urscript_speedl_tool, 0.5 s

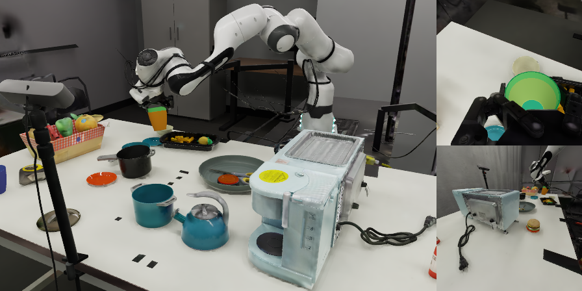R -253 411 1480, -5 73 68, 100 5 2, 80. Camera 555, 0 36 93, 100 0 0

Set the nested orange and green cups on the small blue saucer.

speedl(in_tool([-0.045, -0.012, 0.052, 0.12, 0.30, 0.10]), a=5)
rq_move(140)
